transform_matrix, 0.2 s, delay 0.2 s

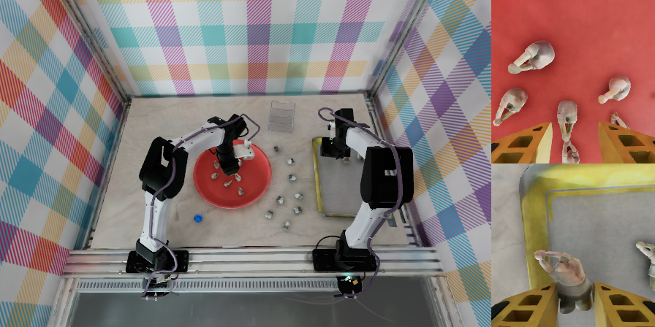R 391 -309 58, 30 3 -95, -10 -99 -7, 23. L 341 75 47, 0 -5 -100, -94 -35 2, 33. Camera -168 -3 946, 50 2 -86, -1 -100 -2
right matrix: 0.947 -0.101 0.305 0.391 -0.116 -0.993 0.034 -0.309 0.299 -0.068 -0.952 0.058; gripper: 0.023
left matrix: 0.346 -0.938 -0.004 0.341 -0.937 -0.345 -0.048 0.075 0.044 0.020 -0.999 0.047; gripper: 0.033

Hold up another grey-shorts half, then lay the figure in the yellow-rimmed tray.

right matrix: 0.963 -0.171 0.208 0.383 -0.167 -0.985 -0.036 -0.330 0.212 0.000 -0.977 0.021; gripper: 0.000
left matrix: 0.343 -0.938 0.047 0.350 -0.938 -0.344 -0.033 0.079 0.047 -0.033 -0.998 0.051
